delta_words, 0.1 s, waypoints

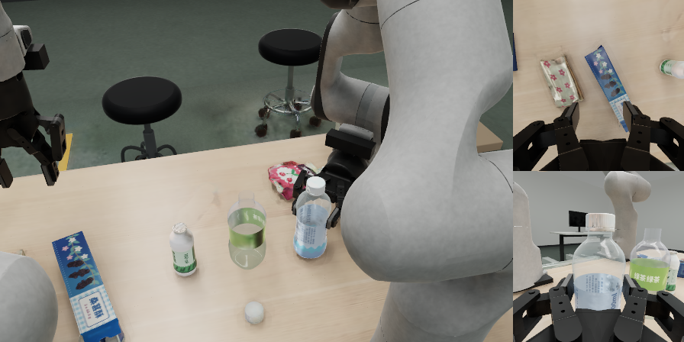R 102 542 571, -51 -1 -86, -86 -2 51, 55. L -317 385 482, 0 100 0, 100 0 8, 52. Camera 629, 0 62 79, 100 0 0

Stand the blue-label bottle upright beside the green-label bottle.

R right 4 up 1 away 6 tipright 1 close 33 L right 0 tipaway 0 open 1
